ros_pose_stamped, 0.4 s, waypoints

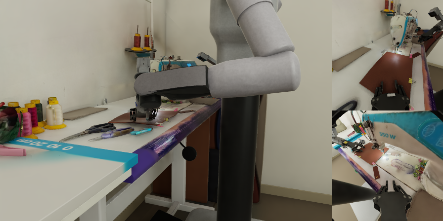R 224 -260 61, 55 59 -60, 62 -77 -18, 16. L 312 134 17, 44 -75 -49, -86 -51 -1, 44. Camera -122 987 224, 37 -91 -19, -93 -37 0
right_pose: {position: {x: 0.2243, y: -0.2596, z: 0.0612}, orientation: {x: -0.855, y: -0.258, z: -0.389, w: 0.225}}
right_gripper: {position: 0.0159}
left_pose: {position: {x: 0.3120, y: 0.1343, z: 0.0174}, orientation: {x: 0.748, y: -0.432, z: 0.439, w: 0.247}}
left_gripper: {position: 0.0437}

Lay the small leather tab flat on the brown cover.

right_pose: {position: {x: 0.2300, y: -0.1530, z: 0.0323}, orientation: {x: -0.828, y: -0.415, z: -0.324, w: 0.192}}
right_gripper: {position: 0.0152}
left_pose: {position: {x: 0.3090, y: 0.1349, z: 0.0138}, orientation: {x: 0.751, y: -0.432, z: 0.434, w: 0.248}}
